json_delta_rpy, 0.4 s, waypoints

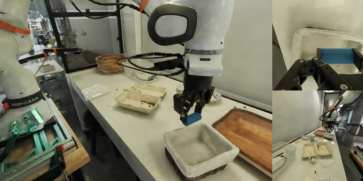R 384 -529 150, 0 1 -100, 97 -25 0, 59. Camera 34 -681 430, 57 68 -45, 75 -66 -5

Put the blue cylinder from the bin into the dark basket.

{"arm": {"position": {"x": -21.7, "y": -55.5, "z": -18.8}, "rotation": {"roll": -0.4, "pitch": 0.1, "yaw": -8.3}, "grip": 0.21}}
